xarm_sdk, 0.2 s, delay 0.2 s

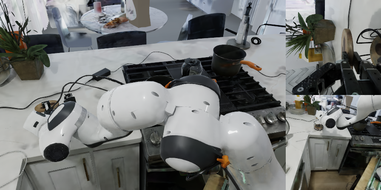R 788 130 146, 83 -47 -29, -25 14 -96, 10. Camera 75 481 767, 44 -65 -62, -82 -57 1
arm.set_servo_cartesian([787.9, 130.2, 146.2, -106.6, -0.3, -119.3])
arm.set_gripper_position(103)

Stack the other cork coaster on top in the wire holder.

arm.set_servo_cartesian([794.4, 144.4, 128.4, -108.1, -0.2, -118.9])
arm.set_gripper_position(0)
